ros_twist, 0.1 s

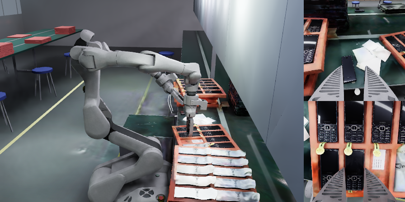R 320 -179 40, 0 0 -100, 5 -100 0, 51. L 330 187 105, 68 -16 -72, -23 -97 0, 62. Base. Camera 11 -1741 815, 5 94 -34, 100 -5 0

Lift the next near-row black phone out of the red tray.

right_twist: {linear: {x: 0.015, y: -0.013, z: 0.010}, angular: {x: -0.01, y: -0.02, z: -0.02}}
right_gripper: {position: 0.043}
left_twist: {linear: {x: 0.002, y: -0.003, z: 0.009}, angular: {x: 0.00, y: 0.00, z: 0.00}}
left_gripper: {position: 0.064}
cmd_vel: {linear: {x: 0.000, y: 0.000}, angular: {z: 0.00}}
